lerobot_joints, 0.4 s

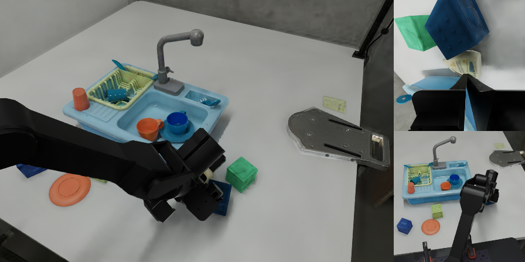R joints -30 142 88 -6 -19 89, 492 -219 58, 57 4 -82, -76 41 -51, 0. Camera 204 -360 569, 62 28 -73, 43 -90 2
{"j1.pos": -30.0, "j2.pos": 141.9, "j3.pos": 87.9, "j4.pos": -6.0, "j5.pos": -18.5, "j6.pos": 88.5, "grip.pos": 0}

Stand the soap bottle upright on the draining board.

{"j1.pos": -30.0, "j2.pos": 142.9, "j3.pos": 90.0, "j4.pos": -5.7, "j5.pos": -19.5, "j6.pos": 89.0, "grip.pos": 0}
